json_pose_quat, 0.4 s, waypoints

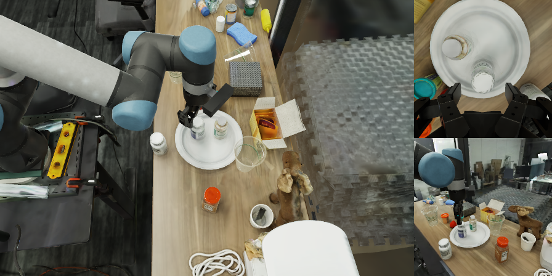R 557 22 119, -1 0 -100, -68 -74 1, 64. Camera 535 -404 827, 6 44 -89, 100 -7 3
{"arm": {"position": [0.557, 0.022, 0.119], "rotation": [0.002, 0.931, -0.364, -0.006], "gripper": 0.064}}

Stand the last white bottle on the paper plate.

{"arm": {"position": [0.435, -0.027, 0.125], "rotation": [0.002, 0.931, -0.364, -0.003]}}
